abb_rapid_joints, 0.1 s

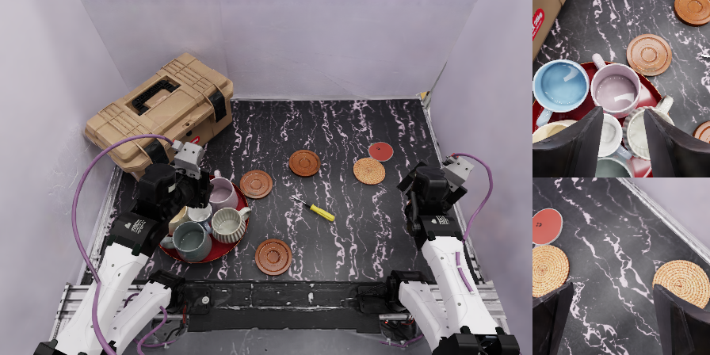R joints -1 45 33 -18 33 25, 261 -391 169, 72 -56 -41, -65 -75 -12, 76. L joints -20 43 49 -34 2 -2, 242 206 237, 82 -34 -46, -36 -93 4, 37. Camera -172 28 947, 52 2 -86, 0 -100 -2
T_ROB_R: MoveAbsJ [-1.3,45.0,32.9,-17.9,32.5,25.2], vmax, fine, tool0;
T_ROB_R: g_MoveTo 75.7;
T_ROB_L: MoveAbsJ [-20.3,42.9,49.3,-33.5,1.6,-1.7], vmax, fine, tool0;
T_ROB_L: g_MoveTo 37.2;

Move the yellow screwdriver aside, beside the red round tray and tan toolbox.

T_ROB_R: MoveAbsJ [-10.6,57.8,30.3,-9.7,48.2,37.7], vmax, fine, tool0;
T_ROB_R: g_MoveTo 74.5;
T_ROB_L: MoveAbsJ [-27.0,55.0,48.5,-22.5,20.3,11.7], vmax, fine, tool0;
T_ROB_L: g_MoveTo 36.3;
